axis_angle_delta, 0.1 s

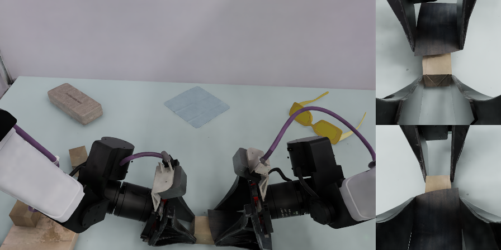R 286 -42 43, -5 95 -30, 100 3 -7, 61. L 287 11 26, 0 -95 -32, -100 0 0, 38. Camera -34 7 565, 75 3 -67, 5 -100 1

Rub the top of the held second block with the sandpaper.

right position: -0.1 1.0 -0.3; rotation: -0.69 0.31 0.66 2.0; gripper: 4.3
left gripper: 0.0
